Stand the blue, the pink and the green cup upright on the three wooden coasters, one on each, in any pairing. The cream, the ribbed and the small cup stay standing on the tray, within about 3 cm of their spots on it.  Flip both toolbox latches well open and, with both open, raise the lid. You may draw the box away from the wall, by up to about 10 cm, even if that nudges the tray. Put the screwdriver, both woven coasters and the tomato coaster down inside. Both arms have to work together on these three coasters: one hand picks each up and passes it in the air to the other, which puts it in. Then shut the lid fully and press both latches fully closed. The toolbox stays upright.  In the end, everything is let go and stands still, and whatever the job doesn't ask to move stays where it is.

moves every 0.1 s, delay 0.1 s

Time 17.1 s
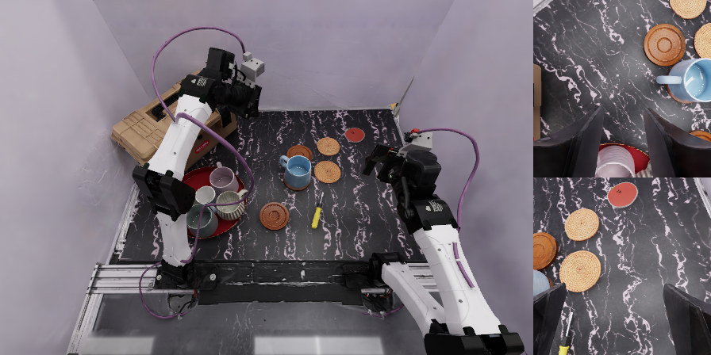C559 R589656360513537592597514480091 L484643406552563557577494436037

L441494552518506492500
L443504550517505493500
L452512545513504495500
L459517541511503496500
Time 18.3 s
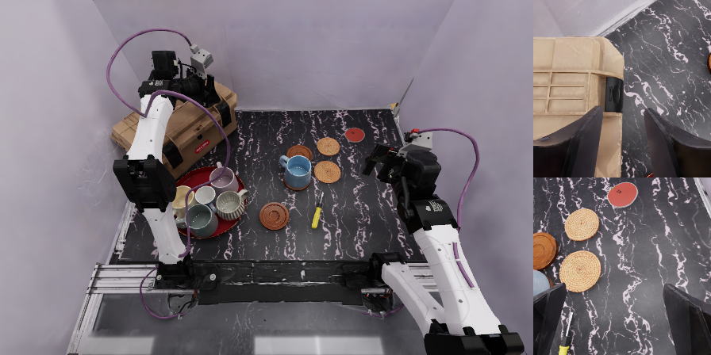C559 R589656360513537592597514480091 L456646425556547568578498437038

L502514510
L501512507
L501503503
L500494501
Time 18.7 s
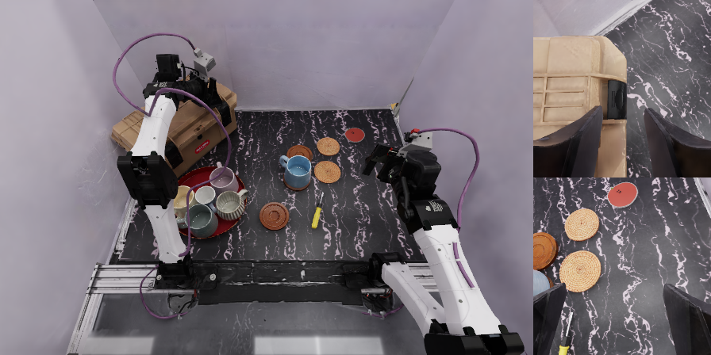C559 R589656360513537592597514480091 L456652427558548566576497436038

L500491500
L500492499
L500493499
L500493499
L500493499
L500493499
L500494499
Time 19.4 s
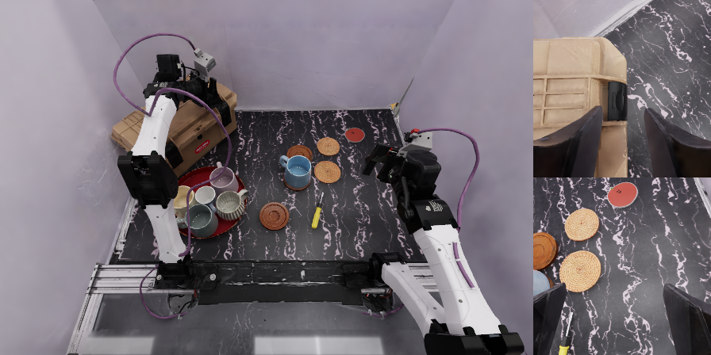C559 R589656360513537592597514480091 L456651427558547566576498435038

L499496499
L499497499
L500498499
L500498498
